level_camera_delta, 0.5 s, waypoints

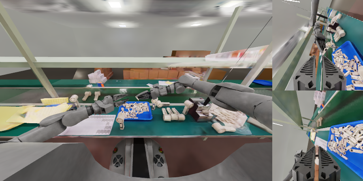R 19 385 552, -95 32 4, 32 93 19, 14. L -74 342 485, 75 9 65, 14 95 -29, 28. Base. Camera 601, 0 50 87, 100 0 0

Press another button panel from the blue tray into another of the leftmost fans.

R461457474485503523486 L515505496540509500502 B500500500
